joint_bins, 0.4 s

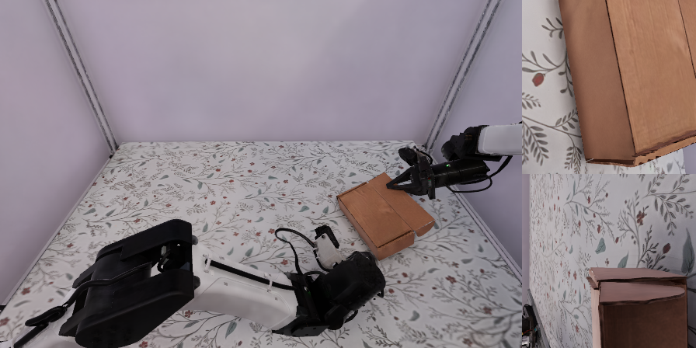R joints -9 132 97 -59 -65 -15, 438 -311 95, 11 90 -42, 12 -43 -89, 1. L joints -76 144 98 21 -35 -82, 244 -198 57, 73 -59 -35, -1 -52 85, 28. Camera -91 8 578, 77 2 -64, 2 -100 -2

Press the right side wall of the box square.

133 121 115 148 132 141 0 128 128 128 128 128 128 75
